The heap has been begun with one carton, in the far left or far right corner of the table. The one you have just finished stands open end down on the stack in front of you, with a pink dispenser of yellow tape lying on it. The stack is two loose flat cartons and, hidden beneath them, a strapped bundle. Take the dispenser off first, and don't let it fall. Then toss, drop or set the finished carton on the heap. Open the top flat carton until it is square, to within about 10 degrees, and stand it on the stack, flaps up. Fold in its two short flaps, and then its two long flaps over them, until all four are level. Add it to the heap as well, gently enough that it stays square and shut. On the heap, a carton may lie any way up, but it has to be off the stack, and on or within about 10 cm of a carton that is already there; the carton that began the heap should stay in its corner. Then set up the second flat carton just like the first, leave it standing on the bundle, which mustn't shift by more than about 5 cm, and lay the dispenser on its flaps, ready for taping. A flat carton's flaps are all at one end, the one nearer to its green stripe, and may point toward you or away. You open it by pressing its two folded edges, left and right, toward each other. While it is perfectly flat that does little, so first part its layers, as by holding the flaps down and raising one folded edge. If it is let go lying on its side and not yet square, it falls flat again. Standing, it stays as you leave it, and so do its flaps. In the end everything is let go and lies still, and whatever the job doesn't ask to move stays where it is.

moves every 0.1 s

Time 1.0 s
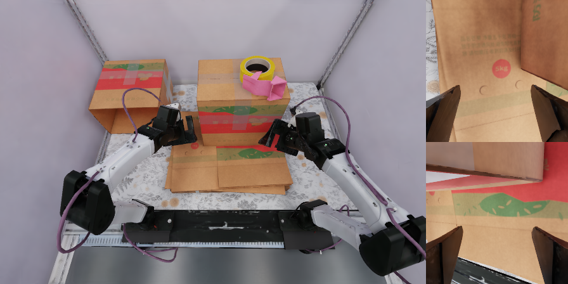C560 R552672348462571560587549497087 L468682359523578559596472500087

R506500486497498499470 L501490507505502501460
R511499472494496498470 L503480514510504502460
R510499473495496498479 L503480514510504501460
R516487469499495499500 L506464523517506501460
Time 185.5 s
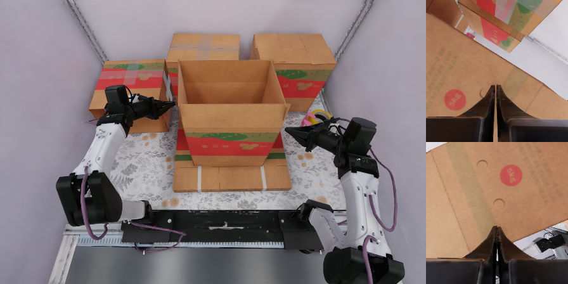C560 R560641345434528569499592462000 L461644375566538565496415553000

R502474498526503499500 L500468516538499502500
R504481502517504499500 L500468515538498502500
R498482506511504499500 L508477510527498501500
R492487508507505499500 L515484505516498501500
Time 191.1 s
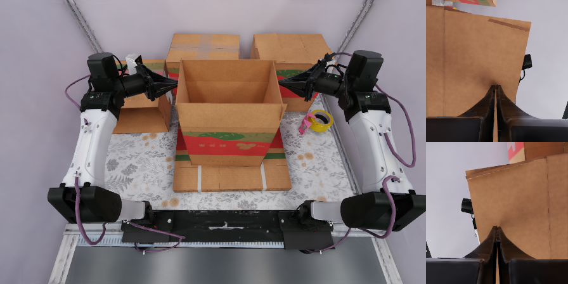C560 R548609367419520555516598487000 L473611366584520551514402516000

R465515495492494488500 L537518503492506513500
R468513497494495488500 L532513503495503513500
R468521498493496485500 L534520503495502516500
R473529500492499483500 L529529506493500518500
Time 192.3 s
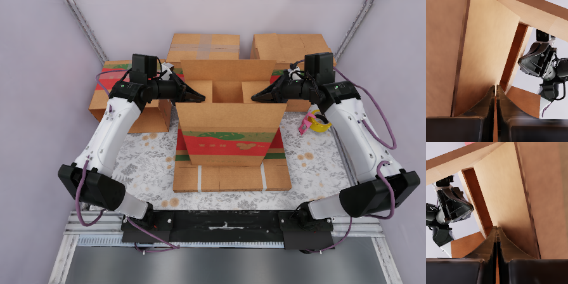C560 R531625366424547545540588474000 L491626365579546541538411526000

R502507491497492499500 L499506501504502507500
R508498490497489500500 L497493501508503508500
R513488489496486502500 L494479500512504509500
R519475498499489503500 L492460504517503507500
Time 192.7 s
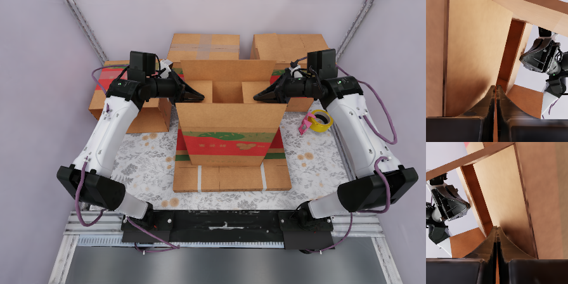C560 R533625366422548541541588475000 L490624364578546541541411522000

R522463506503491504500 L492446507521502505500
R514472502503493504500 L494464508515501504500
R506485496501493503500 L495485509508500504500
R499499489498493502500 L498504508502500504500
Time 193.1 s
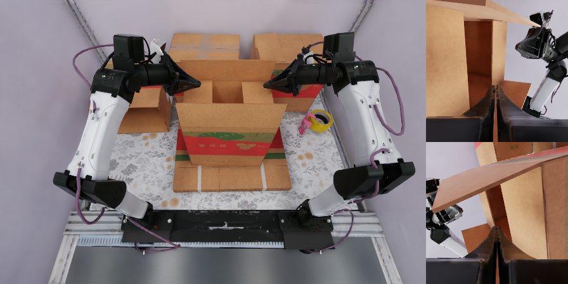C560 R539615370420545541540589480000 L488609364579539547542409505000

R497501490498494502500 L499509509500500504500
R497500492499495502500 L500506509501500503500
R497499494499495502500 L499505509502500503500
R498500495499496501500 L500503508
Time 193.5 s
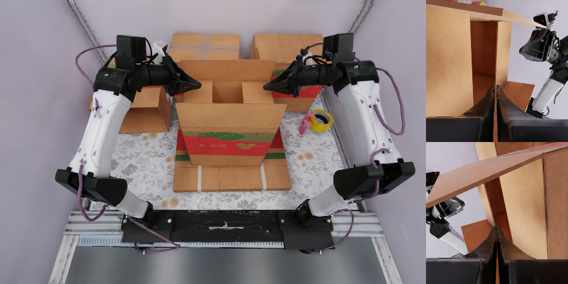C560 R539615368419544538540590480000 L488610365579541546543410505000

R499500497499497501500 L499500505
R499499498 L499497502
R500497499 L499496500
R500497500 L500498500
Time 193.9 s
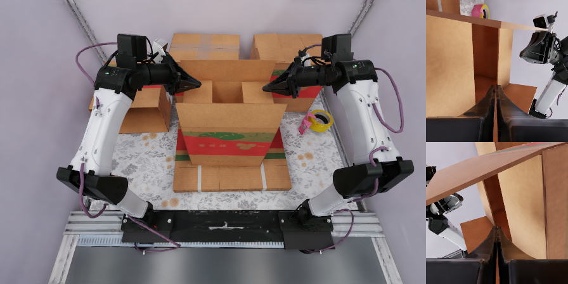C560 R538616367418544535539590480000 L488611366578541547545411504000

R500497500
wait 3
R507497502501500501500 L501492498503500500500
R514494504502500503500 L501485497507500501500
R526491509503501505500 L504472494513500501500
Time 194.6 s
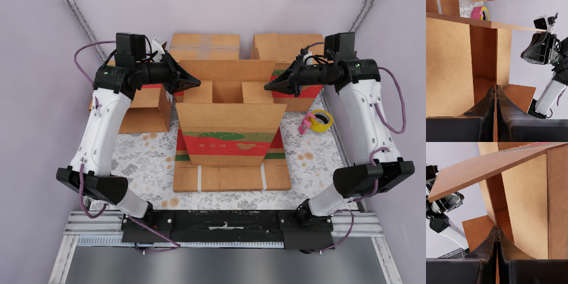C560 R540614368417542536538591482000 L488609367577540549545411502000

R535490515503502507500 L506463490517501502500
R528493512501501506500 L506469490515501502500
R527492514502500507500 L509465486517502502500
R527491514502500507500 L510466484517502503500
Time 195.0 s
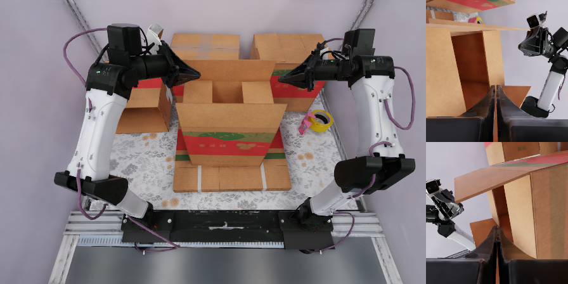C560 R550612372417537541533593482000 L488601366577535554546412491000

R528489515503501507500 L510464484518501503500
R526490524504502508500 L516466476520501504500
R519490529505502508500 L521475470520499506500
R511490530506501508500 L521481470518499507500
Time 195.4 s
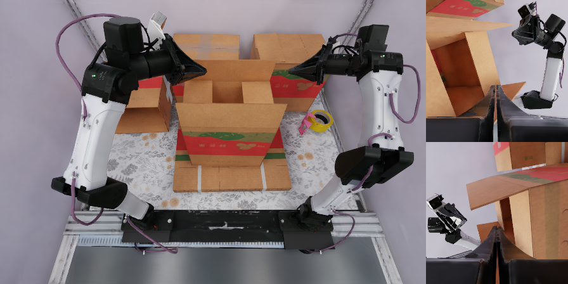C560 R558609380416530545526596486000 L495591358577528558549417473000

R505491534506502508500 L522485469520495508500
R502492535505503508500 L521492473520491510500
R499493531505502506500 L519499480517490510500
R497497532503502506500 L520499480516491509500
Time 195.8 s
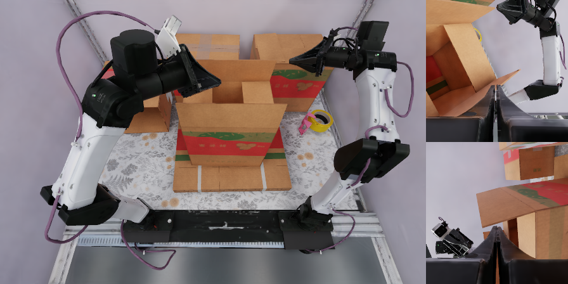C560 R560607389415522548520597490000 L503588346575523561555427459000

R497500533502502506500 L518498484517489509500
R495498532503501506500 L520499482516490509500
R490496528504501506500 L525499478516493508500
R487495525504500505500 L524500480516493506500
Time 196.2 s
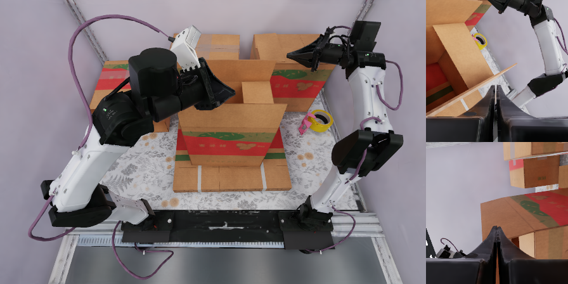C560 R559608397415518550515598490000 L512588337572520566562439451000

R485495523504500505500 L525501480516494506500
R488497519503501504500 L518500486513495504500
R483500514501501502500 L519505491512496504500
R477500508501500501500 L523514495511497504500
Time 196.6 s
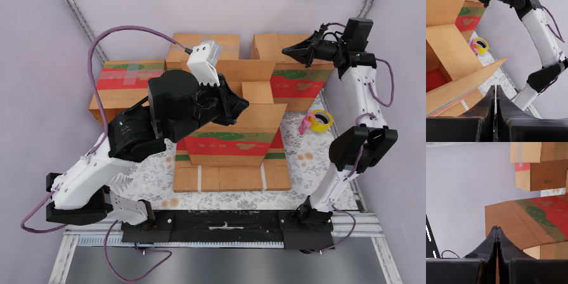C560 R556608401413514548512599493000 L519589330571516569566449444000

R470502505 L531524493511499506500
R467504503500499500500 L534529489510502507500
R469506502 L532530492510502508500
R470508500498500500500 L531533494509502509500
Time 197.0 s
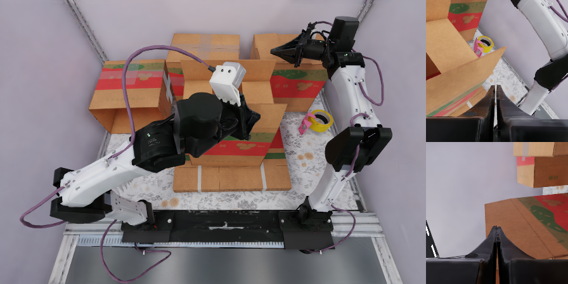C560 R546608400411513544512599494000 L527598327571516568568460439000

R477508501 L527530496507502507500
R483506488498501497500 L523531508504504510500
R489506477499501495500 L518531520502506513500
R495507463501501490500 L512526532498505513500
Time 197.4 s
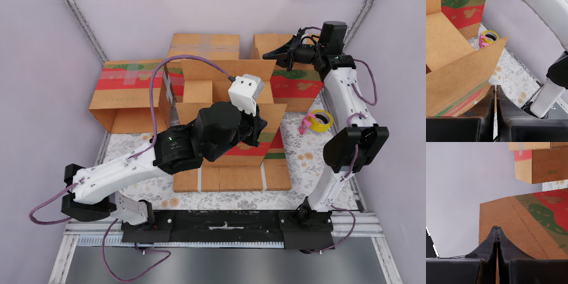C560 R541612397411517542514599490000 L533606330571521567570470436000

R498504452506500486500 L507522540495504513500
R499500460507500488500 L504512526495504509500
R500506460509499485500 L502511523493504507500
R500514460510498483500 L502514523491504508500
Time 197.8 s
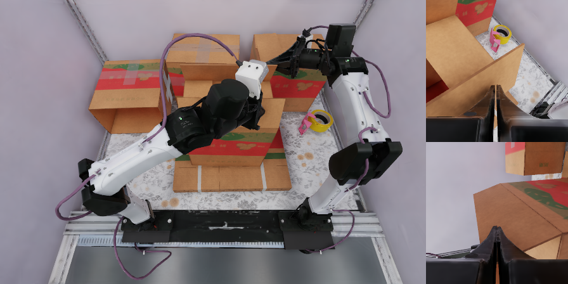C560 R541609385412523542524597499000 L533609342568530567573473437000

R499518468507499485500 L503513521492503507500
R499523465508498484500 L503523524491502508500
R500525464510498483500 L503531523490502509500
R500535467510499484500 L505536521490503508500
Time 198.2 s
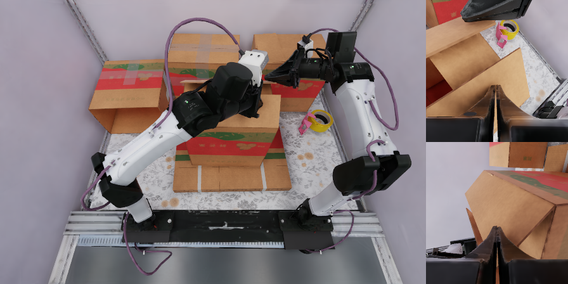C560 R540614375414531541537593507000 L533613351566539565575474440000

R500538472510501485500 L506539520491502507500
R500538482507502489500 L506540510494502505500
R500535493506502493500 L506538503496503503500
R500525499504502496500 L504532498497503503500
